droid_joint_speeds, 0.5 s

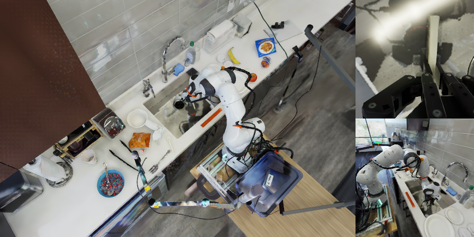R joints -12 56 -2 -108 7 166 2, 558 -154 13, 0 0 -100, 41 91 0, 11. Camera -145 622 1713, 34 -30 -89, -65 -76 0

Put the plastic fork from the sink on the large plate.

[0.01, -0.21, -0.02, -0.14, 0.00, -0.07, 0.00, 1.00]
